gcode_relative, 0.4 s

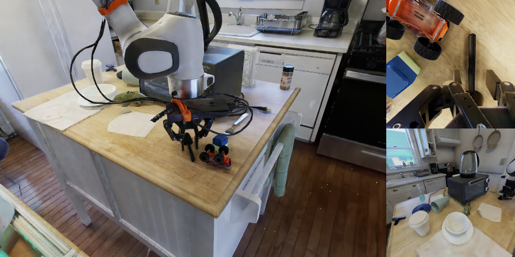R 441 -262 18, 0 0 -100, -66 75 0, 37. Camera 14 -551 417, 70 45 -55, 52 -85 -3

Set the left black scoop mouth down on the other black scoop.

G91 G1 X0.7 Y-0.1 Z51.0 A-0.1 B0.3 C0.1 S77.2
